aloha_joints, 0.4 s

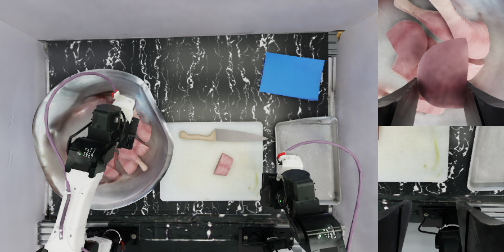R joints 10 82 75 -75 1 10, 235 -261 165, 15 0 -99, 1 -100 0, 60. L joints -13 118 111 -68 -5 6, 416 228 133, 27 0 -96, -28 -96 -8, 53. Camera 455 0 852, -2 1 -100, 0 -100 -1
[-0.227, 2.054, 1.938, -1.189, -0.081, 0.100, 0.60, 0.169, 1.423, 1.311, -1.310, 0.010, 0.173, 0.68]

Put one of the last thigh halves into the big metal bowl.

[-0.089, 2.110, 2.081, -1.256, -0.051, 0.242, 0.14, 0.169, 1.423, 1.311, -1.310, 0.010, 0.173, 0.68]
